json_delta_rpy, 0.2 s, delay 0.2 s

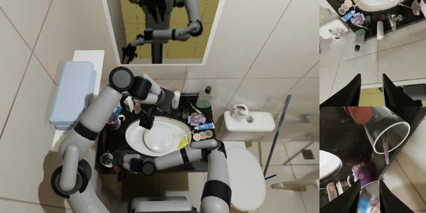R 310 222 149, 48 47 -74, -17 88 45, 24. L 389 -3 547, 39 -24 -89, 45 89 -4, 28. Camera -4 27 1196, 49 -3 -87, -3 -100 1

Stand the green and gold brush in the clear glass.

{"right": {"position": {"x": 11.1, "y": -18.9, "z": -7.8}, "rotation": {"roll": 6.5, "pitch": 4.5, "yaw": -1.5}, "grip": 0.28}, "left": {"grip": 0.33}}
